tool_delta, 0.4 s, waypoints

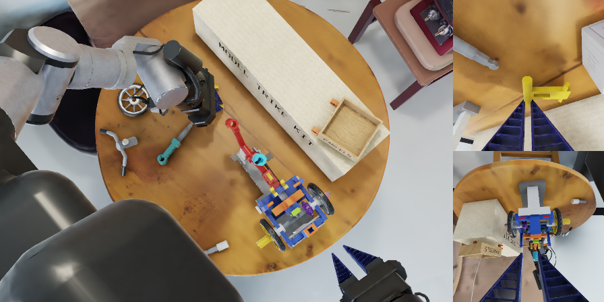R 212 1096 -16, -38 73 56, -83 -1 -56, 24. L -17 1285 311, 34 94 0, -6 2 100, 10. Camera 1312, 0 99 16, 100 0 0

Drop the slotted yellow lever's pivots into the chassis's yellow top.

R482517513511494514501 L496455464509507496490
